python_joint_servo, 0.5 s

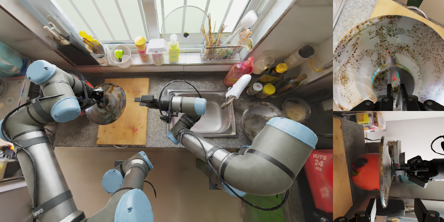R joints -40 -107 -123 38 122 -96, 392 173 327, 11 98 -16, 2 16 99, 60. L joints -57 -75 -104 -92 85 183, 399 377 318, 0 -9 -100, -49 87 -8, 13. Camera 177 4 998, 24 4 -97, 1 -100 -4
right.servo_j([-0.699, -1.870, -2.140, 0.662, 2.121, -1.681])
right.gripper.move(0.060)
left.servo_j([-1.003, -1.309, -1.815, -1.613, 1.477, 3.196])
left.gripper.move(0.013)

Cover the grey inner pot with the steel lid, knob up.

right.servo_j([-0.693, -1.821, -2.150, 0.630, 2.089, -1.673])
left.servo_j([-1.021, -1.311, -1.796, -1.611, 1.508, 3.177])
left.gripper.move(0.000)
